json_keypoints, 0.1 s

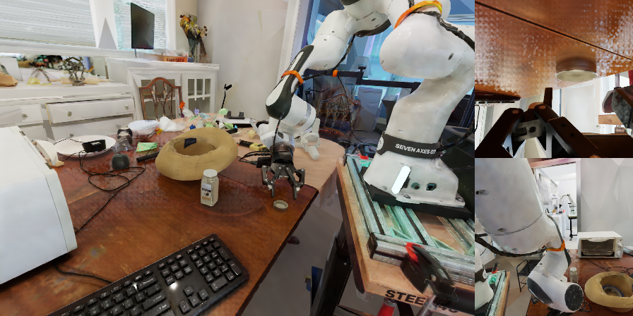R 276 46 38, -22 79 -57, -96 -28 -2, 64. Camera 264 665 421, 24 -88 -41, -95 -30 8
{"arm": {"points": [301.8, -48.9, 106.0, 316.2, 58.0, 38.5, 235.0, 34.7, 37.2]}}

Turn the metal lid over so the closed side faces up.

{"arm": {"points": [303.9, -43.9, 88.1, 320.2, 62.2, 19.7, 238.3, 40.9, 19.5]}}
